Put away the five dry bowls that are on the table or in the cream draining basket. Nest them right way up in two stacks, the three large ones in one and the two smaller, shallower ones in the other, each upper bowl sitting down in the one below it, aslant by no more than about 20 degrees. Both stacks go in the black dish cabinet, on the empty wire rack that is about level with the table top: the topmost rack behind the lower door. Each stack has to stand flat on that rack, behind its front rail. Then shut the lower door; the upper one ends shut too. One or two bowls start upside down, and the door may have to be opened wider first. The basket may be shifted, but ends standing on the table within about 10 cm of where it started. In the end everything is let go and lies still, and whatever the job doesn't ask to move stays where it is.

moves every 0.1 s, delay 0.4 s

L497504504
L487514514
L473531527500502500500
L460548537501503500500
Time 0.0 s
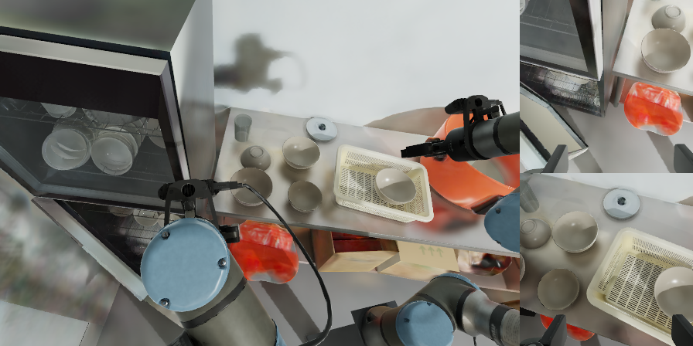C555 R616629364487586550598502522088 L483633304492589546598499519087

L451562540501504500500
L446573537502504499500
L446581530502505500500
L451584521503504500500
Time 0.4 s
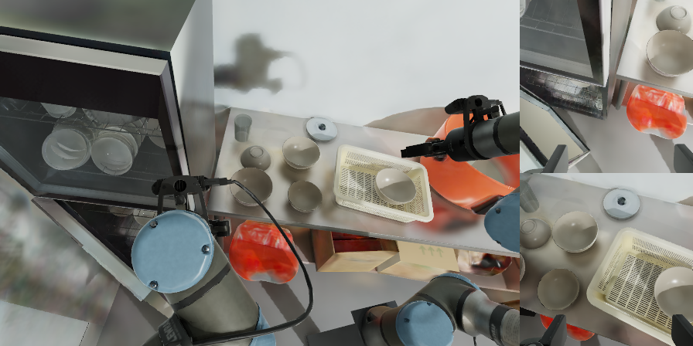C555 R616629364487586550598502522088 L475643312492588546599499517087

L459582512503504501500
L468575504503503501500
L477563499503503501500
L486547497502502501500
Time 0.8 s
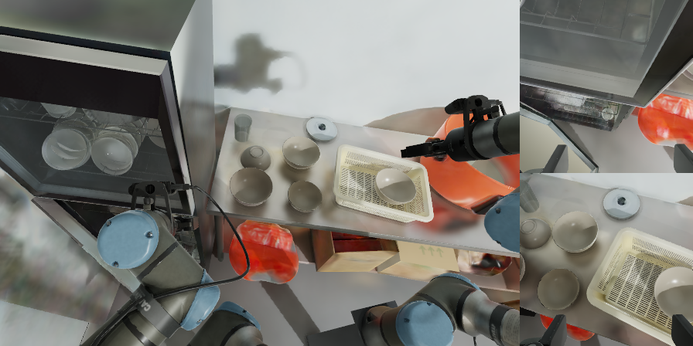C555 R616629364487586550598502522088 L455671323495587549599499512087

L492529497
L497513498
L499504499
hold
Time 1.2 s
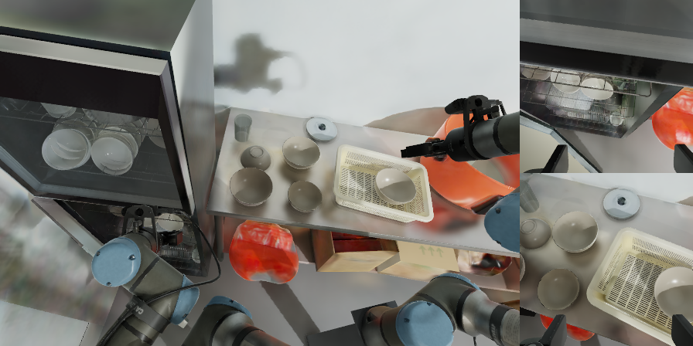C555 R616629364487586550598502522088 L446695324496585553600500508087

hold
hold
hold
L497500495
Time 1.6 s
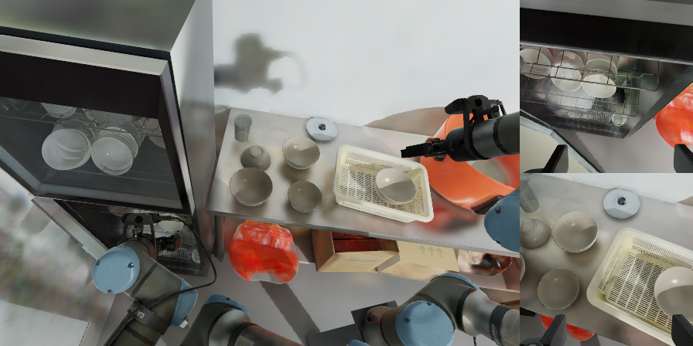C555 R616629364487586550598502522088 L445699323496585553600500508087

L494500491
L491500487
L491500487
L490500487
L491500487
L491500487
L490500487
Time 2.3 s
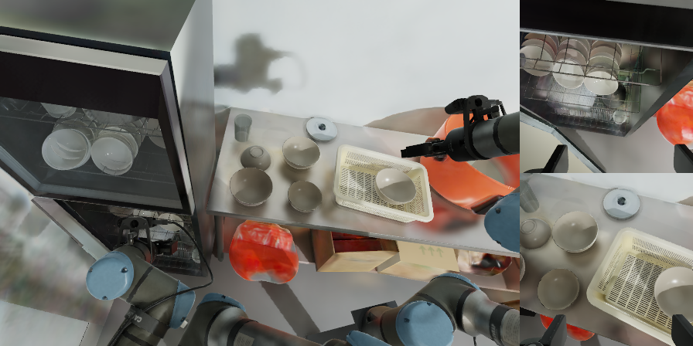C555 R616629364487586550598502522088 L442699319496585553600500508087

L489500488501498500500
L488499489501497500500
L488499489500496500500
L489500489500497500500
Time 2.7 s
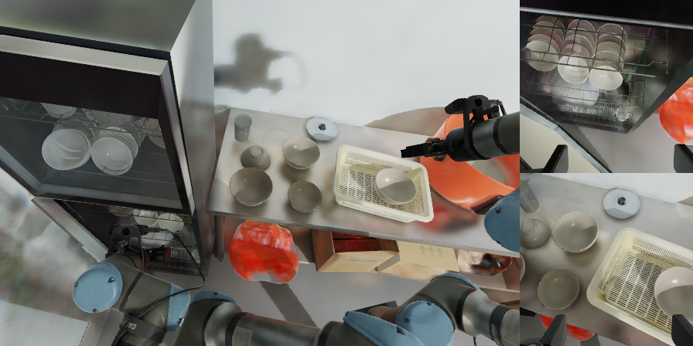C555 R616629364487586550598502522088 L439699315496585553600500508087

L488499489500497500500
L487499489500497500500
L487499490500497500500
L487499490500496500500
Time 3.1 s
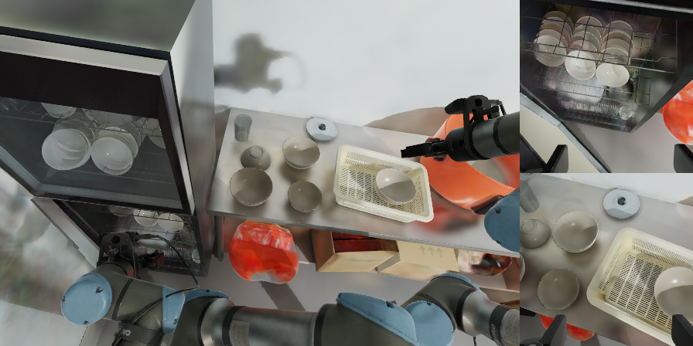C555 R616629364487586550598502522088 L435699311494585553599500512087

L487499490500496500500
L487499490500496500500
L486499490500497501500
L486499491500497501500
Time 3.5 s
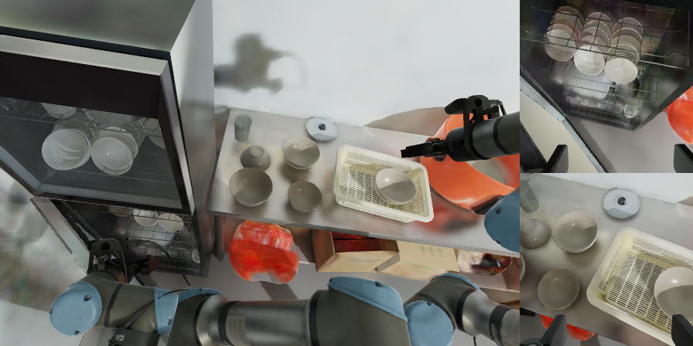C555 R616629364487586550598502522088 L430699307492585553599500516087

L486498491500497500500
L486498491500497500500
L485499491500497500500
L485499492500497500500
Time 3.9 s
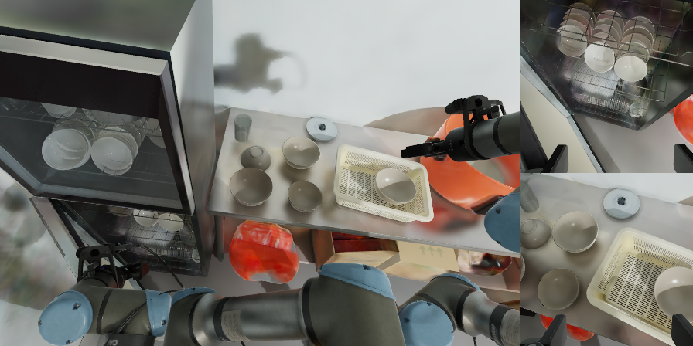C555 R616629364487586550598502522088 L426699303489584552598500520087

L485499492500496500500
L485499492500496500500
L485499492500496501500
L485499492499497500500
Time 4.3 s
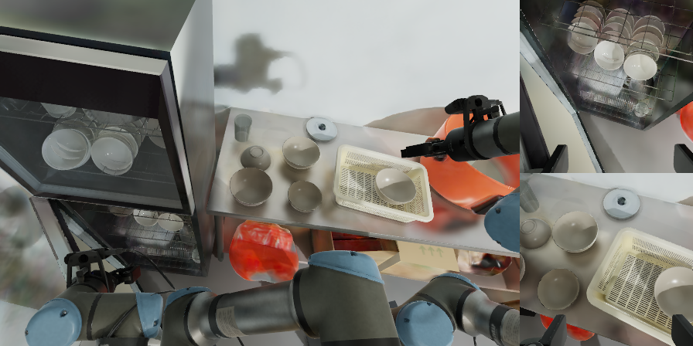C555 R616629364487586550598502522088 L421699300487585552597500524087

L485499492499497500500
L485499492500497500500
L485499493500496500500
L484499494500496501500
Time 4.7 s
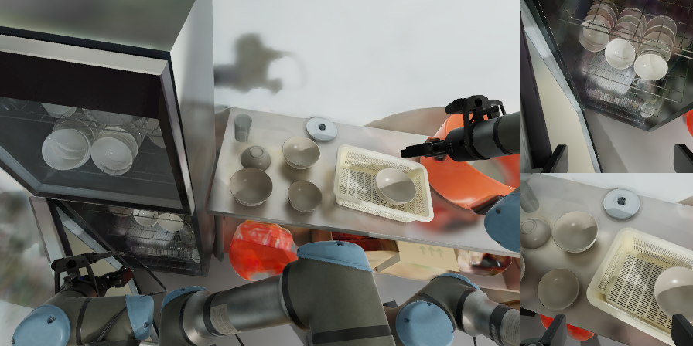C555 R616629364487586550598502522088 L415699297485584551596500529087

L484499494500496500500
L484499494500497500500
L485499494500497500500
L484499494500497500500
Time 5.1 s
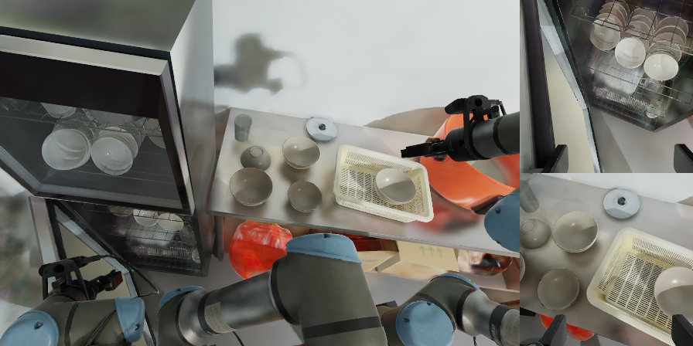C555 R616629364487586550598502522088 L410699294483585550594500533087

L484499494500496500500
L483499495500496500500
L483499496500496500500
L483499496500497500500
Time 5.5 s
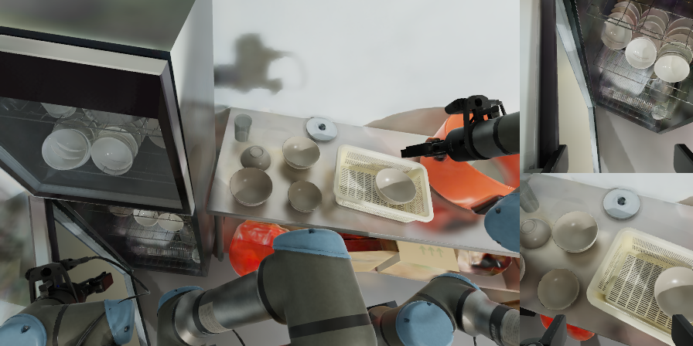C555 R616629364487586550598502522088 L405699292481585550593500536087

L483499496500497500500
L484499496500497501500
L484499496500496500500
L483499496499496500500
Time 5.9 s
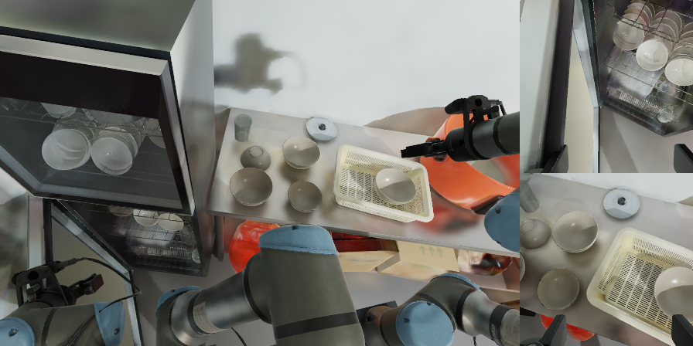C555 R616629364487586550598502522088 L399699291479585549591499541087

L483499497499496500500
L483499498500497501500
L484499498500497500500
L483499498500497500500
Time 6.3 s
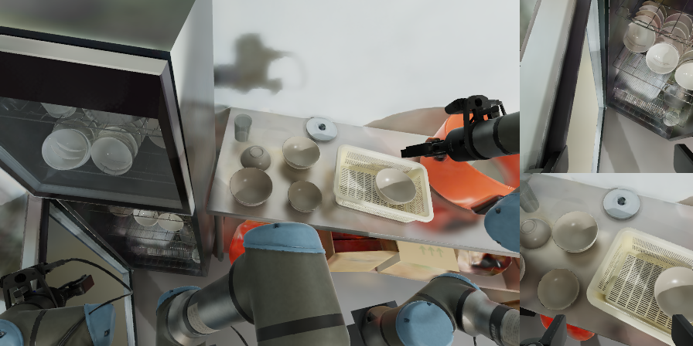C555 R616629364487586550598502522088 L393699289477585548589499545087

L483499498500496500500
L483499499500496500500
L483499500500496500500
L483499500500497500500
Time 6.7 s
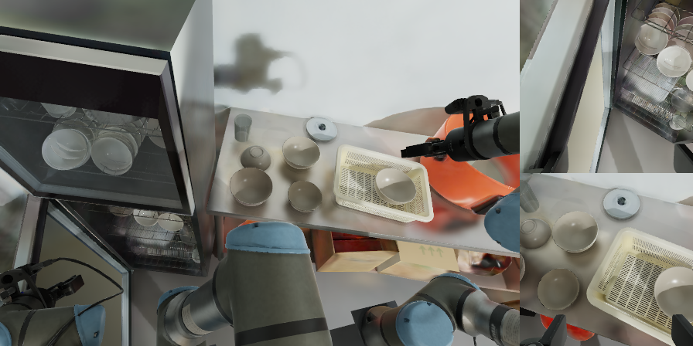C555 R616629364487586550598502522088 L387699288475585546588500548087

L489499500
L490499500500498500500
L490499500500498500500
L489499500500498500500
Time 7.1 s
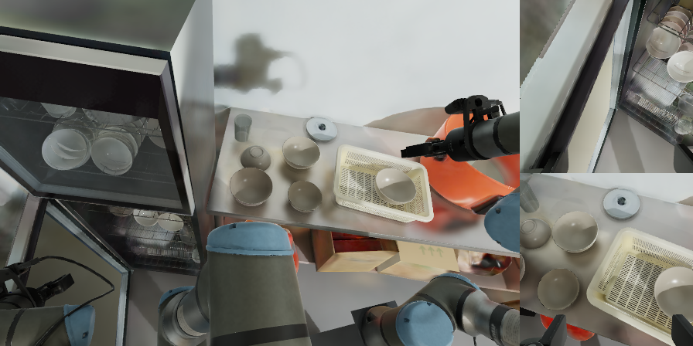C555 R616629364487586550598502522088 L381699288472585546585499552087

L491499500499498501500
L494499500
L496499500
L497499500
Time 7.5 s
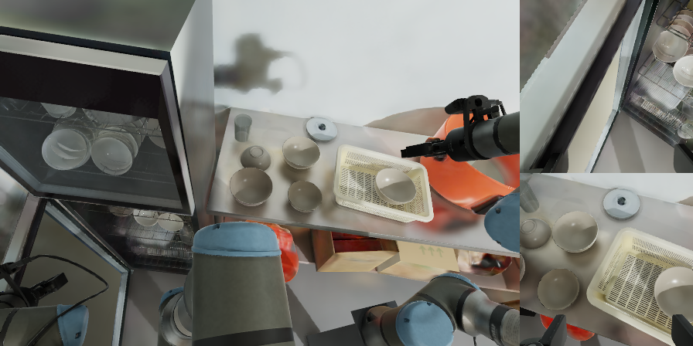C555 R616629364487586550598502522088 L378699288472585545584499554087

L501498500
L504496500
L507495501
L506497501
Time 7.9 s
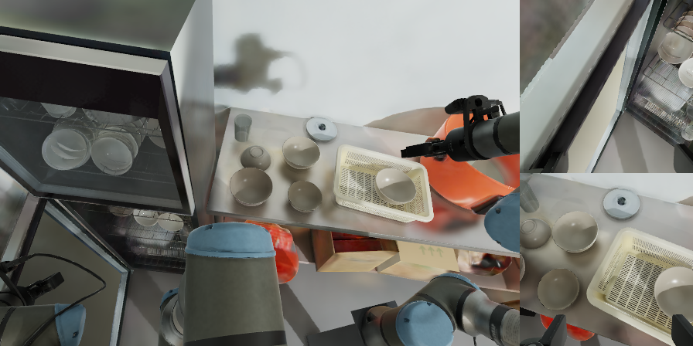C555 R616629364487586550598502522088 L376699288471585544583500555087

L506497501
L506497500
L506497500
L504498500
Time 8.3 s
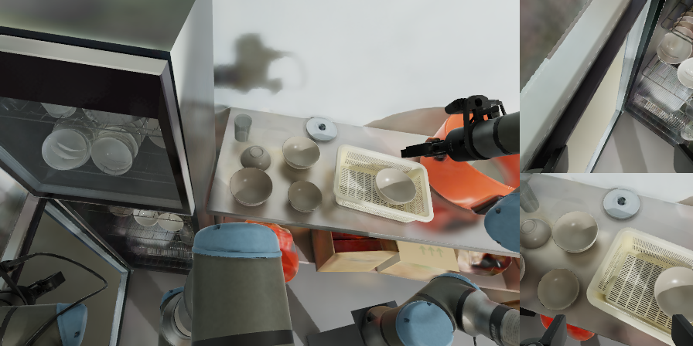C555 R616629364487586550598502522088 L378698288470585544583500555087

L504498501
L504498501
L503499500
L503499500
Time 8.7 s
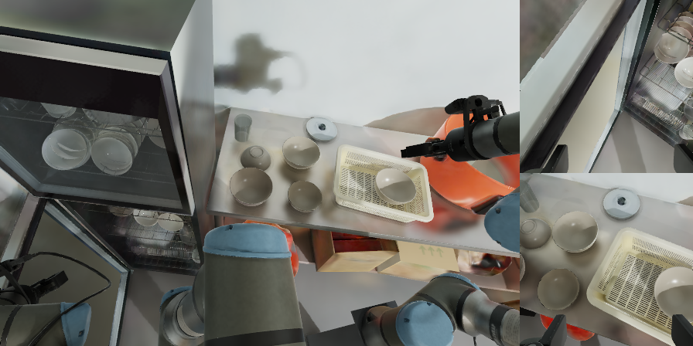C555 R616629364487586550598502522088 L380697288470585544583500555087

L503499500
L503498501
L503499500
L503499500
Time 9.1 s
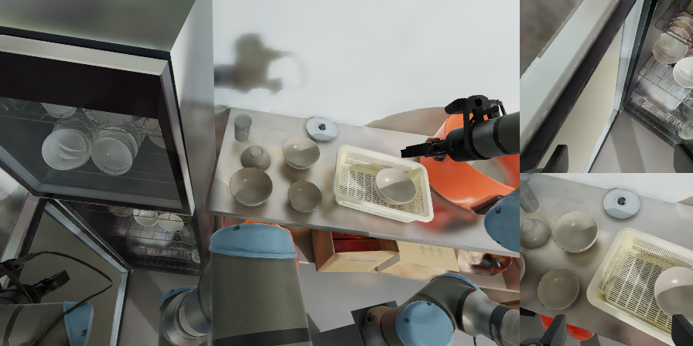C555 R616629364487586550598502522088 L381696288470585544583500555087

L503499500
L502499501
L503499501
L503499501
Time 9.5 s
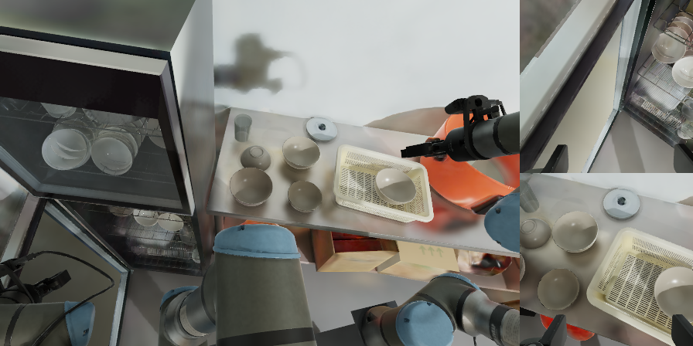C555 R616629364487586550598502522088 L382696289470585544583500555087

L503498500
L503499500
L502499500
hold
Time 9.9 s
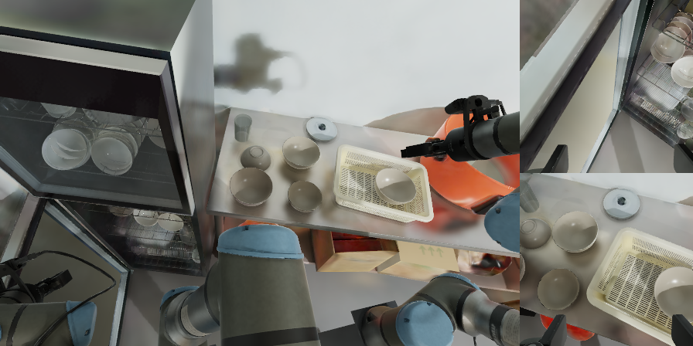C555 R616629364487586550598502522088 L383695289470585544583500555087

hold
hold
hold
R501508506499500498500
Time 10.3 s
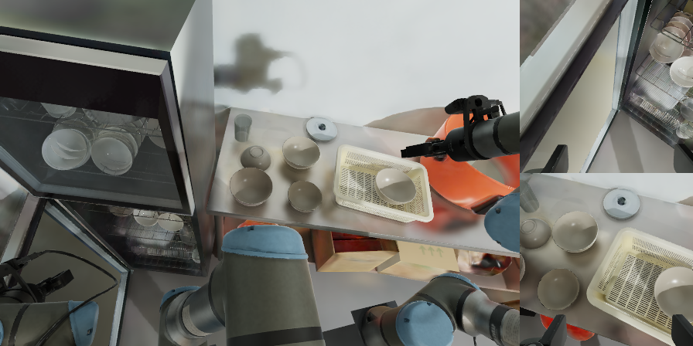C555 R616629364487586550598502522088 L383695289470585544583500555087

R503530521496499493500
R509563540492499487500
R517594552488498481500
R529617551484497478500
R540629540481495478500
R548630524480494480500
R549618508481494483500
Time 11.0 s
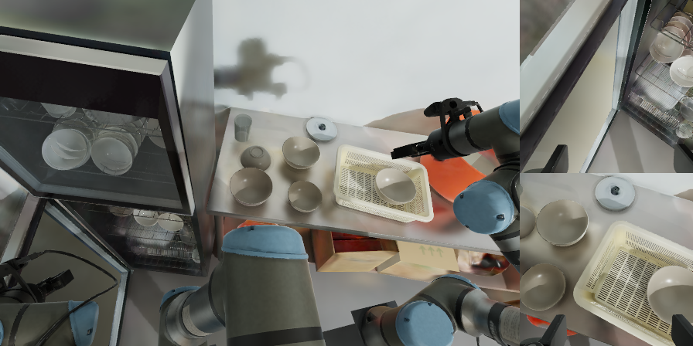C555 R619648375499591542597491523088 L383695289470585544583500555087

R542594497484495486500
R529561494489497492500
R513527496495499496500
R504507499
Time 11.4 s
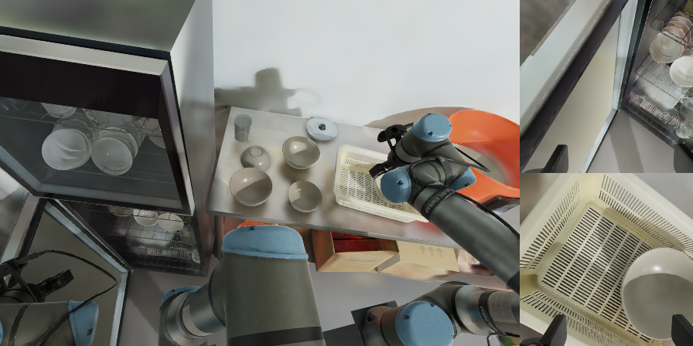C555 R635694387521595521590472534088 L383695289470585544583500555087

hold
hold
hold
R502505502500500500460
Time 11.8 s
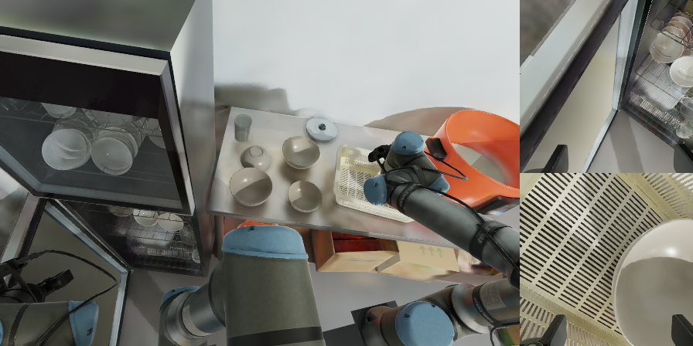C555 R642709385528595512587469539088 L383695289470585544583500555087

R503510504500500500460
R504513506500500500460
R504513505500500500468
R504514504500500500483
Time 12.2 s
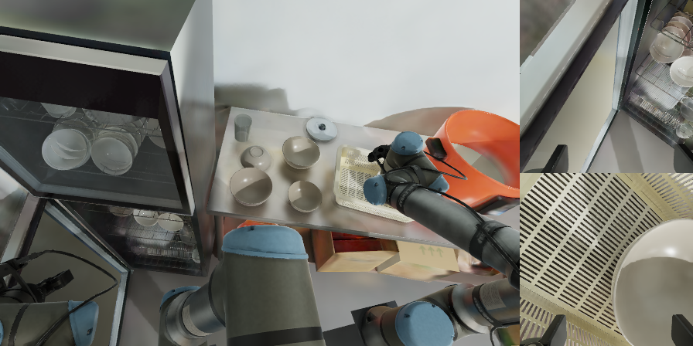C555 R642709385528595512587469539087 L383695289470585544583500555087

R505514503500500500494
R505514502
R505513501
R503509501
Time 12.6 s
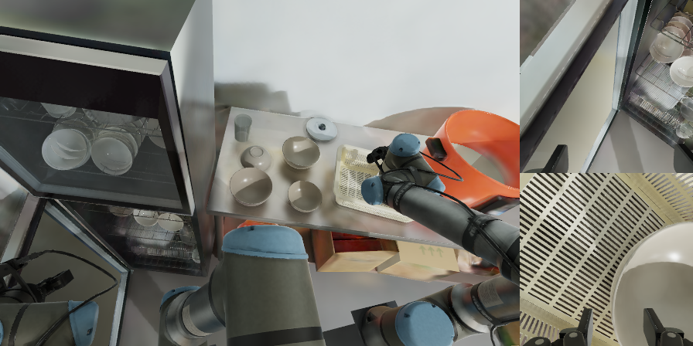C555 R643714387528595512587469539041 L383695289470585544583500555087

R502506501
R501504501
R501504501500500500460
R501503500500500500460
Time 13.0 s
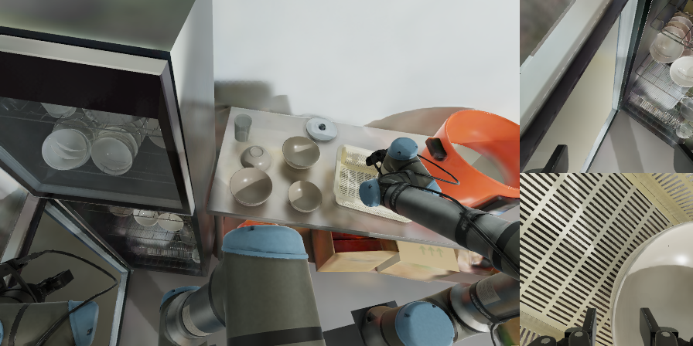C555 R645719388528595512587469539040 L383695289470585544583500555087

R501501500500500500461
R500500500500500500476
R500500500500500500490
hold
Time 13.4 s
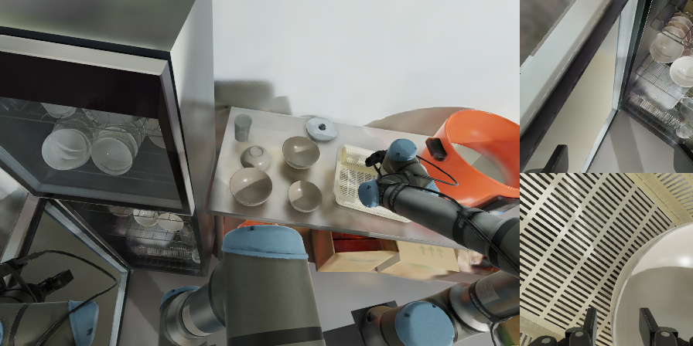C555 R645720388529595512587469539025 L383695289470585544583500555087

hold
hold
R500494500
R500488500
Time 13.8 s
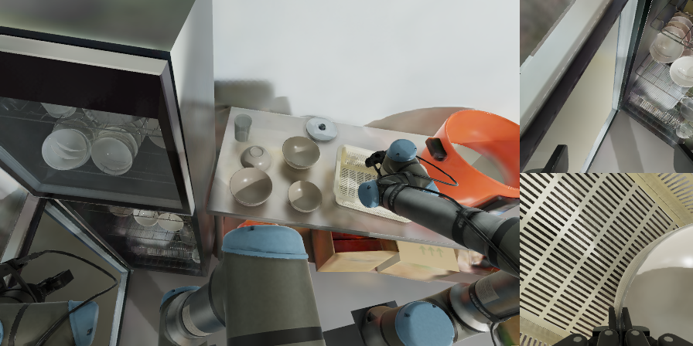C555 R645720388529595512587469539004 L383695289470585544583500555087

R500483501
R500482501
R500482501
R500482500
R500489500
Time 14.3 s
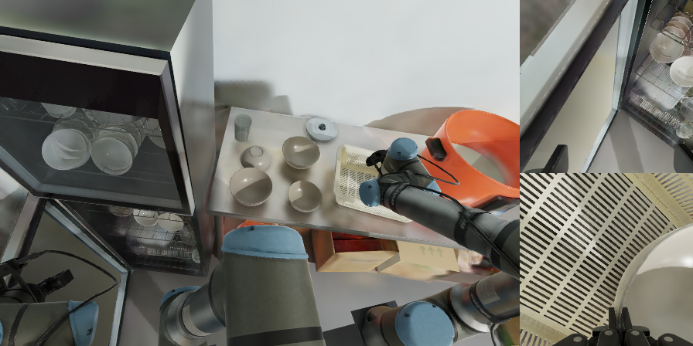C555 R645717388529595512587469539004 L383695289470585544583500555087

R500494500
hold
hold
R486492502500495500497
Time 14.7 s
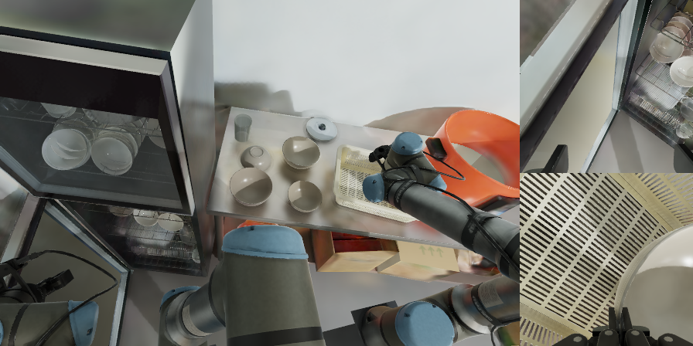C555 R645711388529595512587469539004 L383695289470585544583500555087

R450476503499483500497
R407456499498468500497
R383444489497459500497
R391445478498460500497
R425461478498472500497
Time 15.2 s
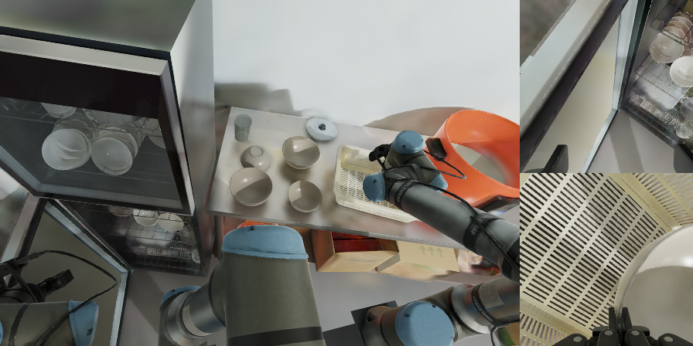C555 R639709388528595513584469545004 L383695289470585544583500555087

R465481487499486500497
R491495497500497500497
hold
hold
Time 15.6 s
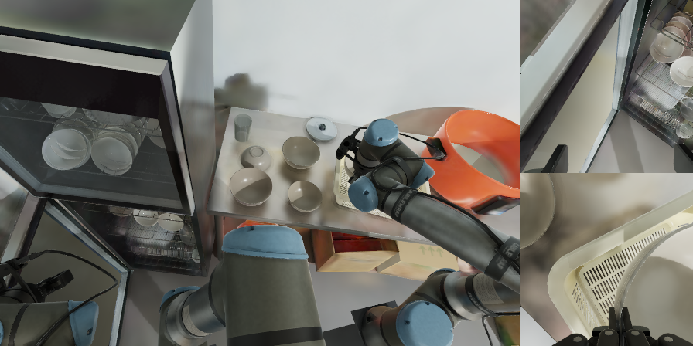C555 R601690382519596522553471580004 L383695289470585544583500555087

hold
hold
R482501503500494501497
R437505507500481501497
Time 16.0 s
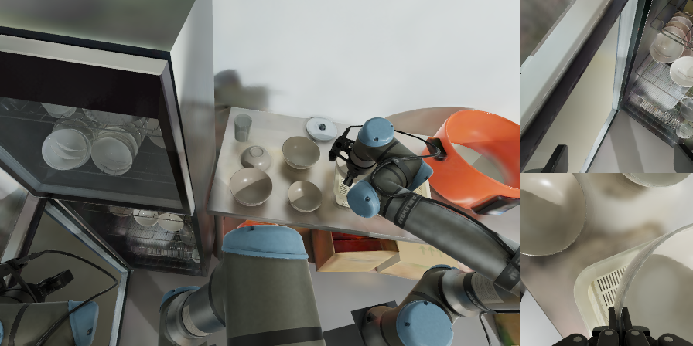C555 R599689381519596522551471581004 L383695289470585544583500555087

R377511506500464501497
R333517492501452501497
R384513489501467501497
R386515473501467501497
R391516464501469501497
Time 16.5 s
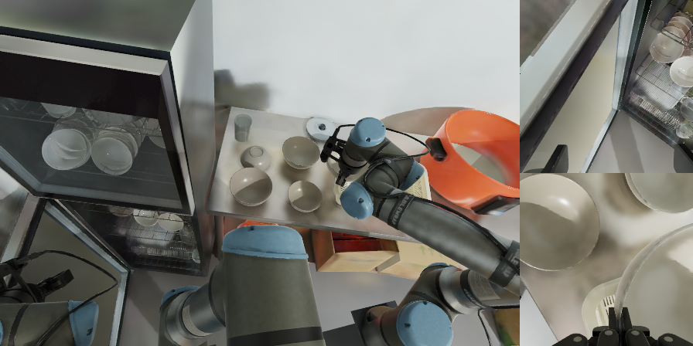C555 R579690383513596526533471590004 L383695289470585544583500555087

R405514467501473501497
R451509479501486501497
R484503493500495500497
R487503494500496500497
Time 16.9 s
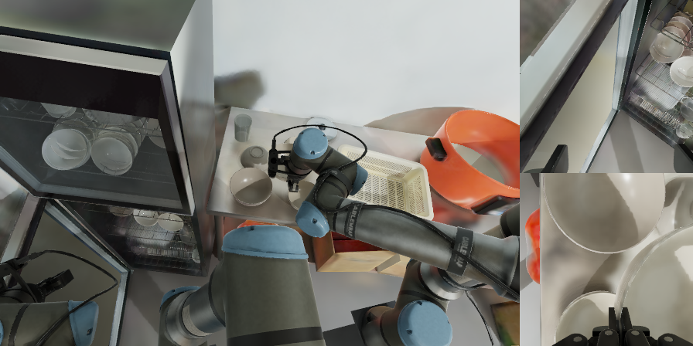C555 R530696374497595530488470595004 L383695289470585544583500555087

hold
hold
hold
hold
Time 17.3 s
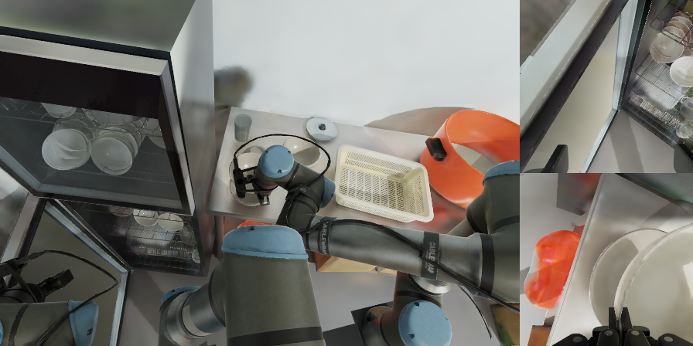C555 R518698368493595530476469592004 L383695289470585544583500555087

R502506501
R503511501
R504515501
R503515501
R502515500
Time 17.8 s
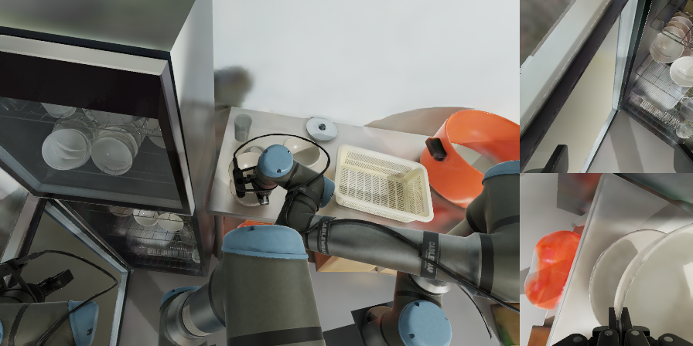C555 R518698368493595530476469592004 L383695289470585544583500555087

R500515500
R500516500
R499516500
R500515500
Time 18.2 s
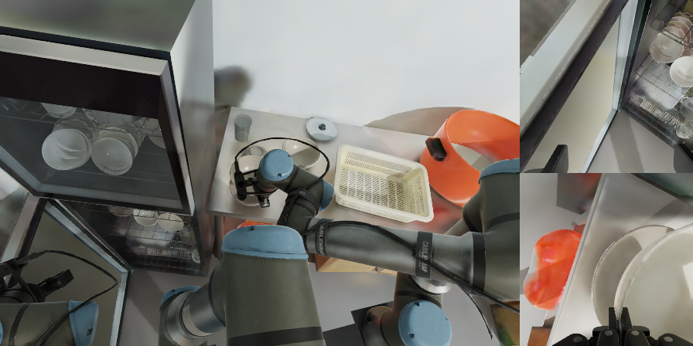C555 R519704369493595530477469592004 L383695289470585544583500555087

R500515500
R500515500
R500514500
R500510500
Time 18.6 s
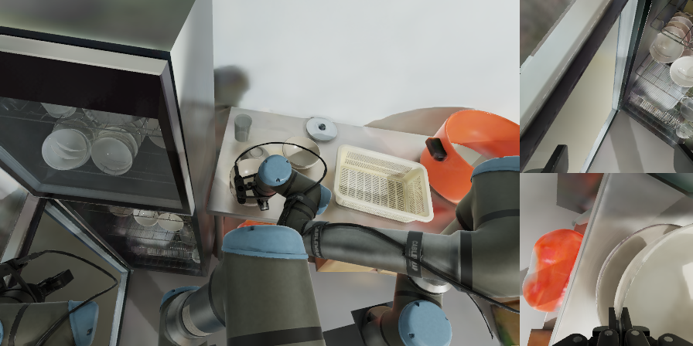C555 R519709369493595530477469592004 L383695289470585544583500555087

R500507499
R500505499
R500504500500500500533
R500502500500500500533
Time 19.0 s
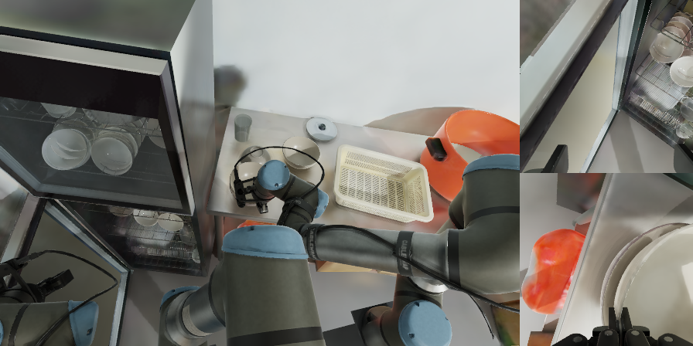C555 R519714369493595530477469592004 L383695289470585544583500555087

R500501500500500500533
R500501499500500500521
R500501500500500500509
hold
